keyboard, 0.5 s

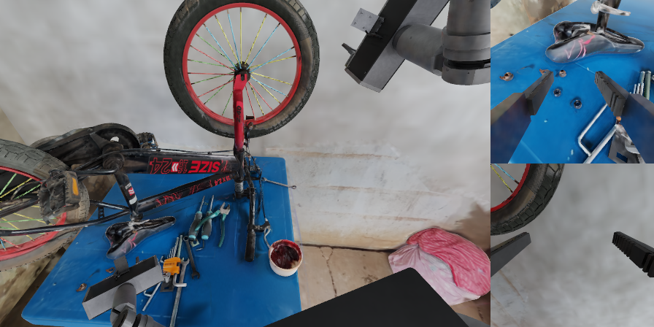R 238 67 556, 1 0 100, 34 -94 -1, 92. L -339 655 353, -42 60 68, 85 -1 53, 47. Base. Head -19 38. Camera 748, 0 62 79, 100 0 0

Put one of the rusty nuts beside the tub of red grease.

R> x1 L> a33 f37 w2 k1 q2 x3
